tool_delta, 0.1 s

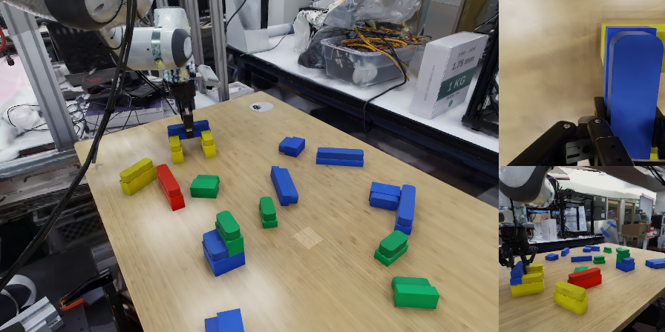R -207 455 879, -1 100 0, 28 0 -96, 32. Camera 512, -3 56 83, 100 5 0

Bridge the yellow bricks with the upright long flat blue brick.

R500499509500500501469
